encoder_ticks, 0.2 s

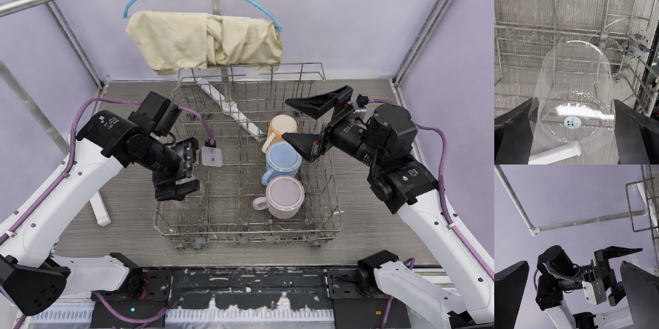R joints 20 55 52 -6 -24 94, 272 -95 370, 70 70 -13, -19 0 -98, 87. L joints -32 76 80 -77 18 51, 200 153 231, 8 -42 -90, -99 -9 -5, 68. Camera -111 -6 856, 50 1 -87, -1 -100 -1
2280,2671,2641,1979,1774,3118,87,1683,2911,2963,1177,2257,2631,68

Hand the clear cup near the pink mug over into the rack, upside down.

2281,2671,2641,1980,1774,3118,88,1676,2914,2960,1119,2239,2688,28
